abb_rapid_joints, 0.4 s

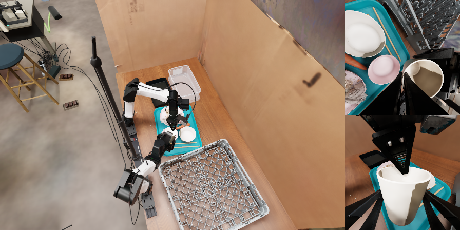R joints 48 68 17 27 1 4, 236 6 154, 63 68 -37, 72 -69 -5, 69. L joints -20 101 82 -68 34 16, 276 42 169, -18 -54 -82, -57 -63 53, 6. Camera 91 -505 1277, 16 50 -85, 95 -31 0
T_ROB_R: MoveAbsJ [48.2,67.8,16.6,27.2,1.0,4.3], vmax, fine, tool0;
T_ROB_R: g_MoveTo 68.7;
T_ROB_L: MoveAbsJ [-20.5,101.2,81.5,-68.0,33.8,16.1], vmax, fine, tool0;
T_ROB_L: g_MoveTo 5.8;

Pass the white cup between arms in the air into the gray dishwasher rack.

T_ROB_R: MoveAbsJ [48.1,67.9,16.3,27.8,0.7,4.8], vmax, fine, tool0;
T_ROB_R: g_MoveTo 27.5;
T_ROB_L: MoveAbsJ [-20.5,101.4,81.7,-67.9,33.8,15.8], vmax, fine, tool0;
T_ROB_L: g_MoveTo 31.6;
